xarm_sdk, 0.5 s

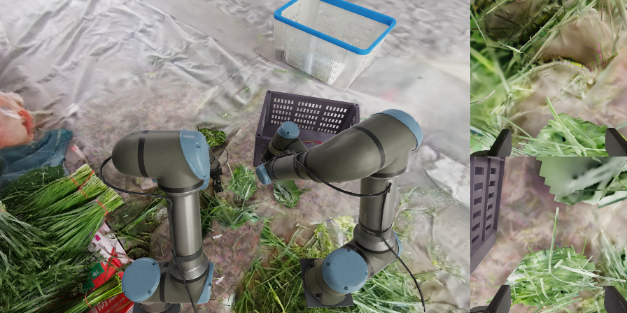R 500 -128 163, 1 22 -97, -100 3 0, 88. L 471 77 98, 0 -22 -97, 100 1 0, 88. Camera -144 24 1237, 56 -1 -83, -4 -100 -1
right.set_servo_cartesian([499.8, -127.7, 162.9, -179.8, 12.8, -91.9])
right.set_gripper_position(850)
left.set_servo_cartesian([471.5, 77.0, 98.2, -179.8, 13.0, 90.9])
left.set_gripper_position(850)

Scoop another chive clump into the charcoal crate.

right.set_servo_cartesian([475.1, -120.0, 99.4, -179.7, 12.9, -89.6])
right.set_gripper_position(848)
left.set_gripper_position(846)
